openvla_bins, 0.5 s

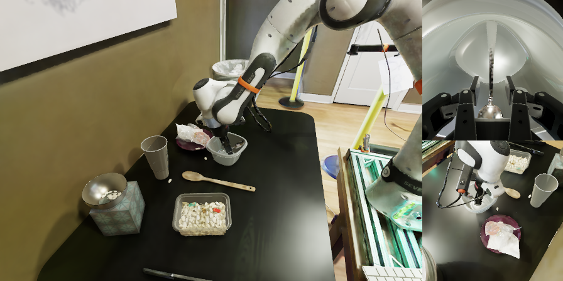R 82 43 931, 35 71 61, -18 -59 79, 40. Camera 641, -4 -80 -60

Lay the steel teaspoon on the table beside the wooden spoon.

128 128 128 128 128 128 113
